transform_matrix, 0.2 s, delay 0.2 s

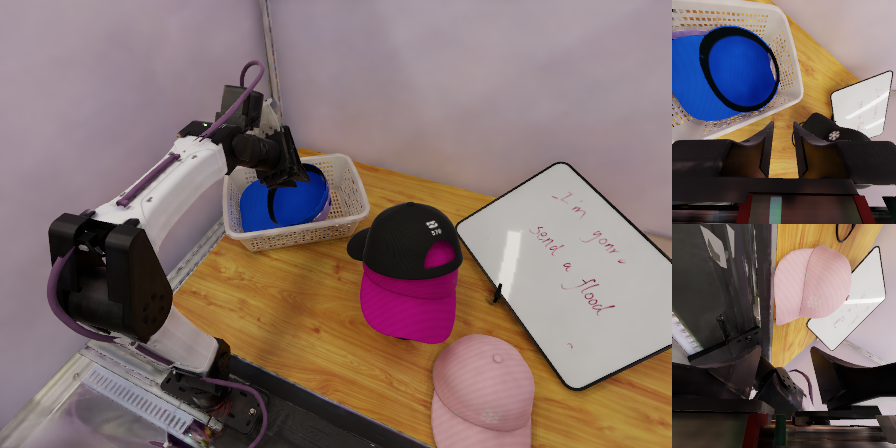R 14 -194 106, 71 13 -70, 68 13 72, 80. L 383 308 245, 76 -14 -64, 27 -83 49, 28. Camera -121 -4 732, 62 28 -73, 41 -91 -1
right matrix: -0.183 0.684 0.706 0.014 0.983 0.130 0.128 -0.194 -0.004 0.717 -0.697 0.106; gripper: 0.080
left matrix: 0.599 0.265 0.755 0.383 0.542 -0.829 -0.139 0.308 0.589 0.493 -0.641 0.245; gripper: 0.028

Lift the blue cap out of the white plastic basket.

left matrix: 0.664 0.111 0.739 0.413 0.196 -0.980 -0.029 0.296 0.722 0.164 -0.673 0.202
